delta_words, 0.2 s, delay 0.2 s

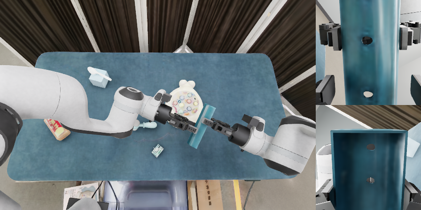R 193 623 177, -90 1 43, 21 88 42, 56. L 155 642 151, 91 0 -42, -20 -88 -43, 74. Camera 852, 2 93 35, 100 -2 0

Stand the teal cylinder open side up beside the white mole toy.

R right 44 down 22 away 13 tipnear 6 tipright 12 close 17 L left 53 down 8 away 20 tipaway 6 cw 3 tipleft 7 close 14
